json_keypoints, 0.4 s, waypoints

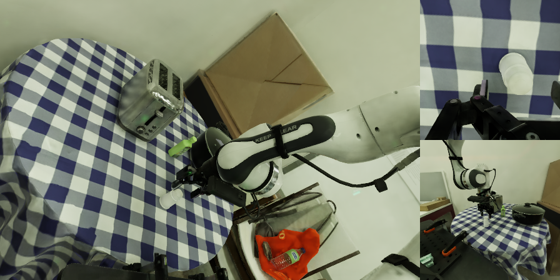R 444 -49 81, 0 0 -100, 7 100 0, 75. Camera 3 500 601, 64 -63 -44, -16 -67 73
{"arm": {"points": [443.8, -48.9, 200.7, 440.5, -96.3, 80.7, 447.1, -1.6, 80.7]}}

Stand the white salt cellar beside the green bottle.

{"arm": {"points": [441.6, -47.3, 152.9, 438.1, -94.4, 32.9, 444.5, -0.1, 32.9]}}
